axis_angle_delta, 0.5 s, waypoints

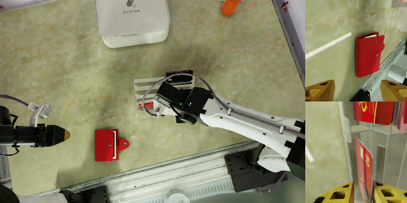R 236 -108 50, 21 -6 -98, 96 -16 21, 17. L 222 293 86, -15 -70 -70, -13 -68 72, 50. Camera 144 17 808, 16 -4 -99, -23 -97 0

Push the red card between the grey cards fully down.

right position: -0.3 0.4 0.7; rotation: 0.30 0.93 0.19 2.7; gripper: 0.0
left position: 0.0 0.0 0.0; gripper: 5.0
